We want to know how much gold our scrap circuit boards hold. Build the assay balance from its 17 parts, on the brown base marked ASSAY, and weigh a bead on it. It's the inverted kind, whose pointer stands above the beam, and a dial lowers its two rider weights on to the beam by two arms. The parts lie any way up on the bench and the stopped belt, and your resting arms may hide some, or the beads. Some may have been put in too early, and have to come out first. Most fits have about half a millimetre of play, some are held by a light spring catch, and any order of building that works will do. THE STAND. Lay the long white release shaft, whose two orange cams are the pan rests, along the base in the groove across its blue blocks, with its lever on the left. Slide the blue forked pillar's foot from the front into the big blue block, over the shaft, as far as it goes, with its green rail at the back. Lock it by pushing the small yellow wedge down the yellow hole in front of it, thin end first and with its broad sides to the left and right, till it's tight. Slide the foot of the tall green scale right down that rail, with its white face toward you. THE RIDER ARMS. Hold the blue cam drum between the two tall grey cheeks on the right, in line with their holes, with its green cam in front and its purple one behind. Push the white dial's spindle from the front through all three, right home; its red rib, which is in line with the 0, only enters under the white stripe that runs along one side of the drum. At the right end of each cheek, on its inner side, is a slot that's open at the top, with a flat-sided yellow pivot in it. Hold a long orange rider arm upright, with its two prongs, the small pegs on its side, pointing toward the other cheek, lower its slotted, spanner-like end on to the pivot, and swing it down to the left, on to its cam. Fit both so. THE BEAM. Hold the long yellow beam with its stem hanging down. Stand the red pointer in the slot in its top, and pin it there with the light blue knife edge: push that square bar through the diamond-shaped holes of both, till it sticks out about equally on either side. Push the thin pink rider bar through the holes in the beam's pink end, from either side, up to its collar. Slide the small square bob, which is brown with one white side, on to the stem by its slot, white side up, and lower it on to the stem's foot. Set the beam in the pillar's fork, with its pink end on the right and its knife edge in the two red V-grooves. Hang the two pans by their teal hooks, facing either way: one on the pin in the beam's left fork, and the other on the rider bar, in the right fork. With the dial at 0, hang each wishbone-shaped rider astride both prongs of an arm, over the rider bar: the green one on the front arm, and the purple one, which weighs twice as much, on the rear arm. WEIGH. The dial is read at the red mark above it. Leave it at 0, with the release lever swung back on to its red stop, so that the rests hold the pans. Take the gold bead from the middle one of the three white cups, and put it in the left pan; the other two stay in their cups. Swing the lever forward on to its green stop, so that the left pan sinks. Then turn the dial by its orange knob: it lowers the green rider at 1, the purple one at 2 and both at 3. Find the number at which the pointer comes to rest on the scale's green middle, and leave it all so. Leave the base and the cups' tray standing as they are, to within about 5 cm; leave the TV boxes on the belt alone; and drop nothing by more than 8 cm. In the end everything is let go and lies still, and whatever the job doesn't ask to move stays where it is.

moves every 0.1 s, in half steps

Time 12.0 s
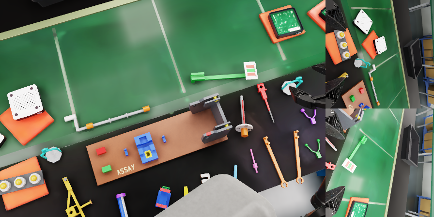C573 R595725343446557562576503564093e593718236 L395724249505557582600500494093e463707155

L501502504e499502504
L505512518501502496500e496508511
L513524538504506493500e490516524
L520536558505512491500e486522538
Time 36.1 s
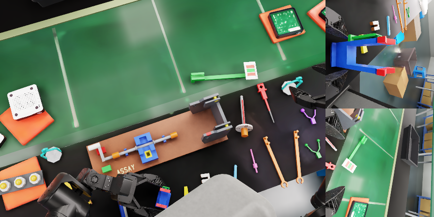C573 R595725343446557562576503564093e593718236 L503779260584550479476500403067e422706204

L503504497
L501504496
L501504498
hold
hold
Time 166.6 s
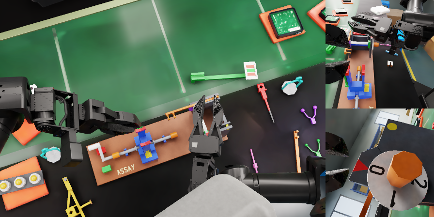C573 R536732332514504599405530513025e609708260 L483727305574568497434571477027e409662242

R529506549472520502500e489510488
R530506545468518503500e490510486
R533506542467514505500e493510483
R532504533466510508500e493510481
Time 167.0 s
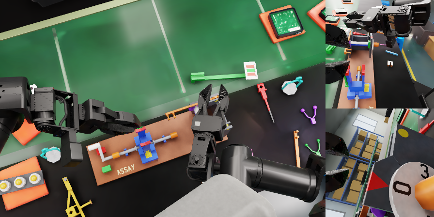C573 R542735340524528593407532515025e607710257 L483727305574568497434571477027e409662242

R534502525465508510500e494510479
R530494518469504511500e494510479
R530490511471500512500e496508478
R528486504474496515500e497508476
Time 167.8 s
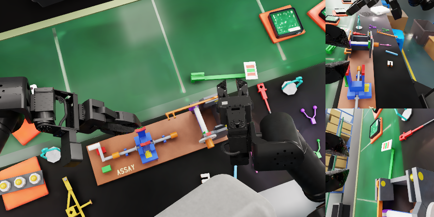C573 R551731341509562578402519496025e607712249 L483727305574568497434571477027e409662242

R521478486493492508500e500504481
R518480489496492507500e500502485
R515484492499494504500e500502487
R508490494e498502493
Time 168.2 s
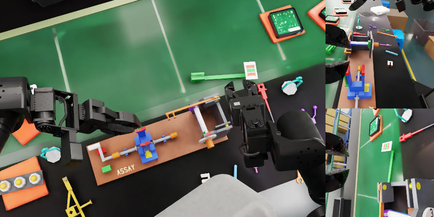C573 R555727338502564576402516490025e607713246 L483727305574568497434571477027e409662242

R501498498e499502497
R500500500
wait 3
R511524493492500500500e510496495
R541586475474498496500e538484485
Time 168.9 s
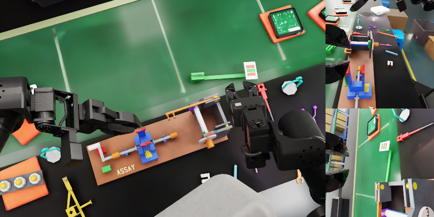C573 R555728338502566575402515489025e607713245 L483727305574568497434571477027e409662242

R589654448452498493500e574464471
R638690411433502494500e597442465
R676684385426510496500e606422468
R696648374429520501500e604408476
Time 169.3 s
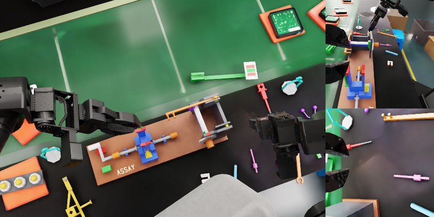C573 R583766318502594534402508484025e627699239 L483727305574568497434571477027e409662242

R690600381436528503500e592402487
R665552407451530504500e571408499
R622522437467524505500e551426505
R576506465480516502500e528452504
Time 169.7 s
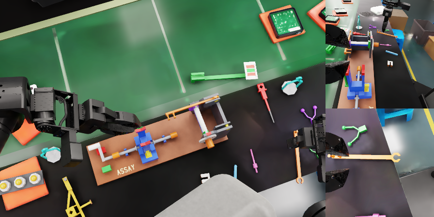C573 R611776301500600503400500501025e641683238 L483727305574568497434571477027e409662242

R532502485492508500500e511480504
R508500496
hold
hold
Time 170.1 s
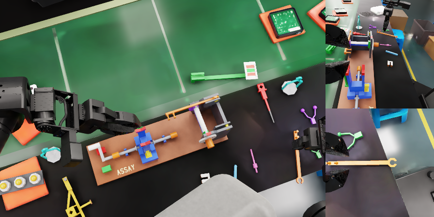C573 R613776300501600500400501503025e642681239 L483727305574568497434571477027e409662242

hold
R500504500500498500494
R500508500500500500494
R500510500500500500495
R499510502
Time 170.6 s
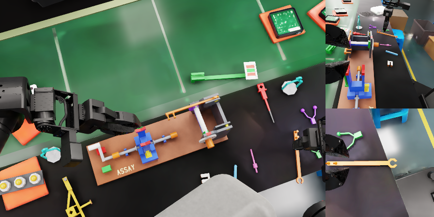C573 R614778300501600500400501503020e642682239 L483727305574568497434571477027e409662242

R500510500
R500510500
R498510499
R498510499
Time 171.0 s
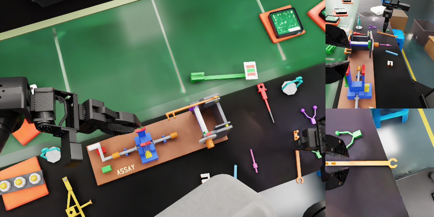C573 R614779300501600500400501503020e641682239 L483727305574568497434571477027e409662242

R498510499
R500510500
R500510500
R498510499
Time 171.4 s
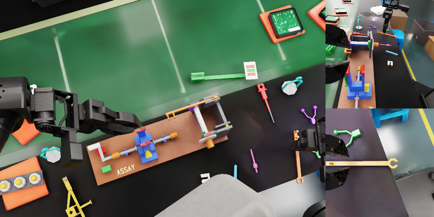C573 R614781300501600500400501503020e641683239 L483727305574568497434571477027e409662242

R498510499
R498510499
R499510502
R497508501
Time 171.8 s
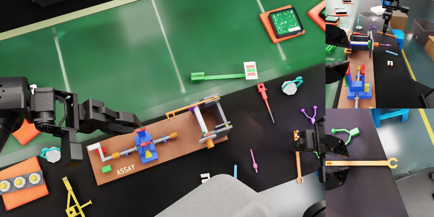C573 R614783300501600500400501502020e640684239 L483727305574568497434571477027e409662242

R498508499
R498510499
R500508500
hold
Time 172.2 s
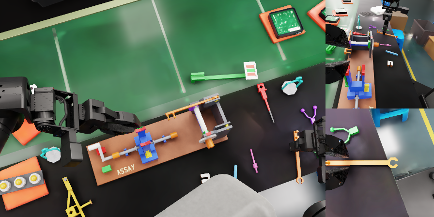C573 R613784300501600500400501502020e640684240 L483727305574568497434571477027e409662242

hold
hold
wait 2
R500502500500500500481
R500502500500500500481
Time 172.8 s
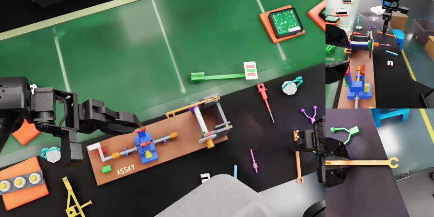C573 R613784300501600501400501502013e640684240 L483727305574568497434571477027e409662242

R501500498498500499488
R501500498498500499492
R501500498500500500492
R501500498500500500492
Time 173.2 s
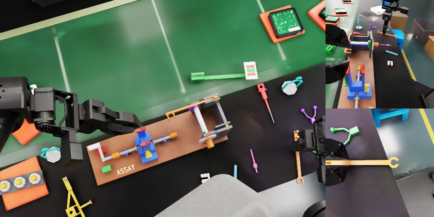C573 R613784300501600500400501503009e640684240 L483727305574568497434571477027e409662242

R501492498
R498484499
R499460502
R501442503
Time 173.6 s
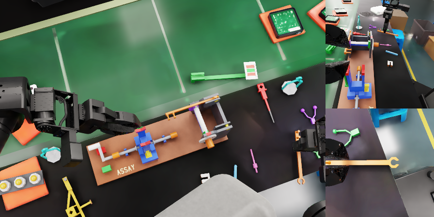C573 R613779299500600500400500503009e641682239 L483727305574568497434571477027e409662242

R503436505
R501436503
R501462503
R503488503
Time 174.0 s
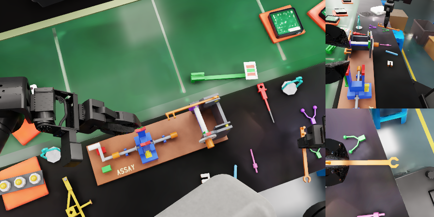C573 R613769300501600500400501503009e644678239 L483727305574568497434571477027e409662242

hold
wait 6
R404478527508504528491e492516500
R202396576525508589491e470554503
R260408560520506571491e474546502
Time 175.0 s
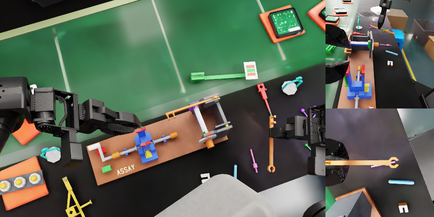C573 R581758308467594509406467505009e641683239 L483727305574568497434571477027e409662242

R245334553523502580492e464554510
R317372536515502561491e473540506
R356374518514496550492e475534513
R427432513506500529491e486520506
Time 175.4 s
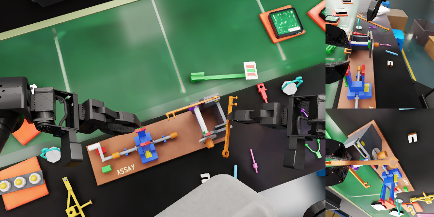C573 R548735314435574518425433502009e636690240 L483727305574568497434571477027e409662242

R468470501503498511491
hold
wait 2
R471500491491504514491e488516492
R407498469473512548491e460548473
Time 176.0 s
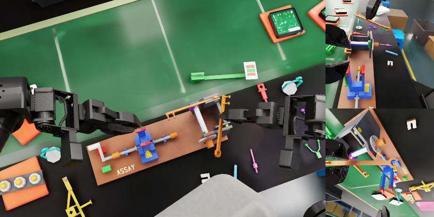C573 R539731313425564517436423505009e632694239 L483727305574568497434571477027e409662242

R341488451452520581491e427578452
R316472452441524595492e402586445
R335458464444524585492e400574450
R393468480461516557492e429546466
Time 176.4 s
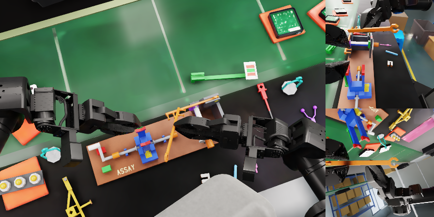C573 R509725306403519517489409541009e617708230 L483727305574568497434571477027e409662242

R455488490485506522492e468518488
R491500501
hold
hold
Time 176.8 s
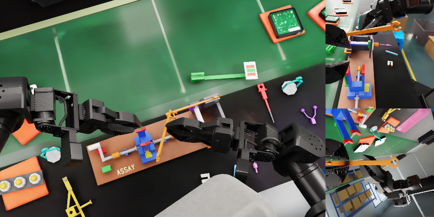C573 R503723305402511518499412547009e613710228 L483727305574568497434571477027e409663242

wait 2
L511500493497498491500e501512496
L537494476489496467500e504538489
L557486457481490440500e508570475
L557476453475482425500e512588462
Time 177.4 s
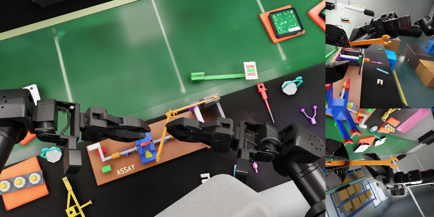C573 R503723305402511518499412547009e613710228 L492723300591541497461586468027e410671239

L534470456473476425500e513590452
L509472469476476436500e513574452
L495484484483482459500e510548468
L495496496495492484500e504520487
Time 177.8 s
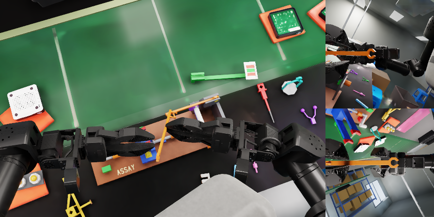C573 R503723305402511518499412547009e613710228 L495718294600504507500588453027e412684232

L496498501
hold
hold
hold
L506500500
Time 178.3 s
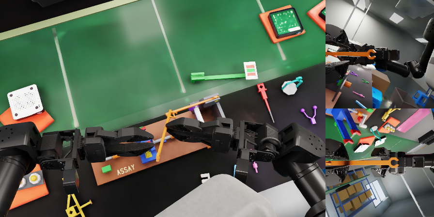C573 R503723305402511518499412547009e613710228 L495717295600503507501588453027e412684232

L512500502
L515500500
L513502500
L511502499
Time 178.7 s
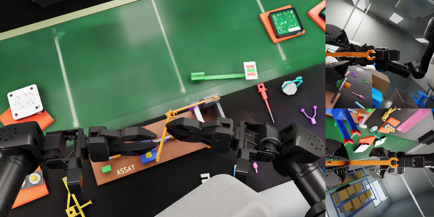C573 R503723305402511518499412547009e613710228 L497717295600503507501588453027e413685232

L511502499498502499500
L511502499
L508502500
L508500502
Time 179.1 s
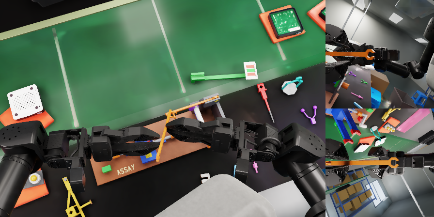C573 R503723305402511518499412547009e613710228 L499718295600502506501588453027e413685233

L508500500
L509500499
L508502500e501492511
L508502500e501492511
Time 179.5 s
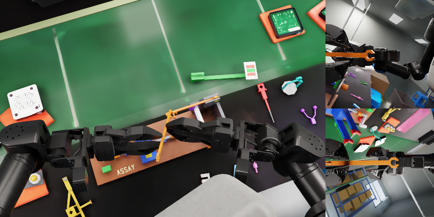C573 R503723305402511518499412547009e613710228 L501717295600502507501588453027e413684233

L507502498
L506502500
L506502500
L506502500
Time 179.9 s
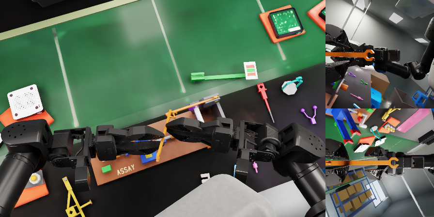C573 R503723305402511518499412547009e613710228 L502717295600502506501588453027e413684233

L504502499
hold
hold
hold
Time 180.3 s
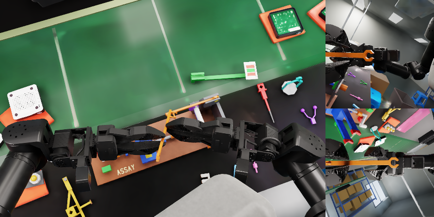C573 R503723305402511518499412547009e613710228 L502717295600502506501588453027e413684234

L501502498500502500473
L500502500500502500473
L500500500500500500483
L500500500500500500492
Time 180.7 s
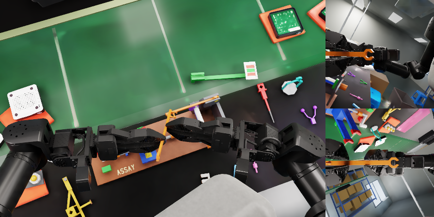C573 R503723305402511518499412547009e613710228 L502718295600502506501588453010e414684234

L500500500500500500492
L500500500500500500492
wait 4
R500500500500500500514
R500500500500500500511
R500500500500500500509
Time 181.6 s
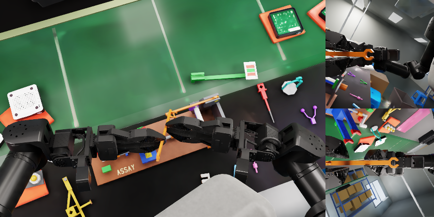C573 R503723305402511518499412547018e613710228 L502718295600502506501588453010e414684234

hold
hold
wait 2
R511500497
R525498495
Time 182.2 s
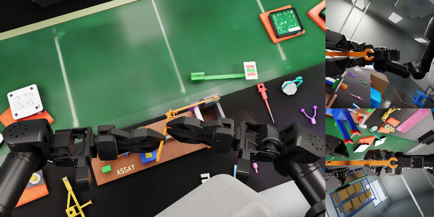C573 R504723304402510518499412547019e614710228 L502718295600502506501588453010e414684234

R531498495
R531498495
R531498495
R531500495
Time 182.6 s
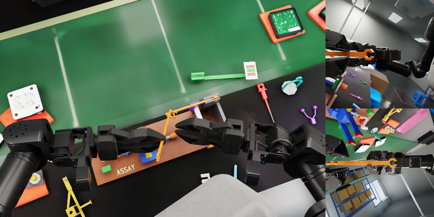C573 R510722303402510518499412547019e618707226 L502718295600502506501588453010e414684234

R531500495
R526500498
R515478500
R506456500
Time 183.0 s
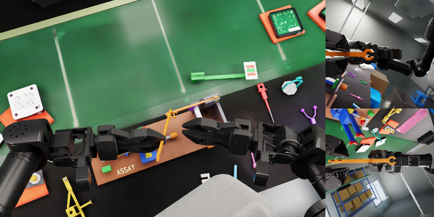C573 R514719303402511518499412547019e620705225 L502718295600502506501588453010e413684234

R501444498
R501446498
R501470498
R503492499
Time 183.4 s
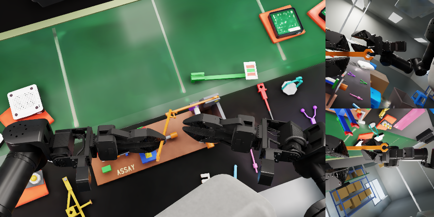C573 R514710303402510518499412547019e622703224 L502718295600502506501588453010e413684234

hold
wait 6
L501504496e499500497
L503516484503502505491e495502490
L506534468505504512491e489502480
